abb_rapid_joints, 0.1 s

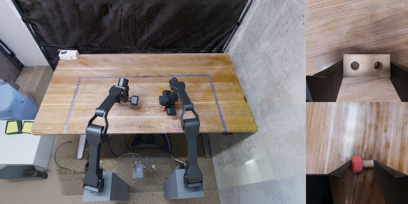R joints 5 141 120 -70 -20 -91, 466 -148 16, -4 34 -94, 99 11 0, 32. L joints -15 132 107 -44 -1 -3, 513 119 39, 35 -8 -93, -20 -98 1, 57. Camera -82 -25 980, 53 -4 -85, -4 -100 2
T_ROB_R: MoveAbsJ [5.2,141.1,120.1,-69.6,-19.8,-90.7], vmax, fine, tool0;
T_ROB_R: g_MoveTo 31.6;
T_ROB_L: MoveAbsJ [-14.6,131.6,107.3,-44.5,-0.5,-2.8], vmax, fine, tool0;
T_ROB_L: g_MoveTo 57.2;

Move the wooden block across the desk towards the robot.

T_ROB_R: g_MoveTo 25.9;
T_ROB_L: MoveAbsJ [-17.9,121.8,91.0,-38.8,-6.5,-19.7], vmax, fine, tool0;
T_ROB_L: g_MoveTo 46.8;
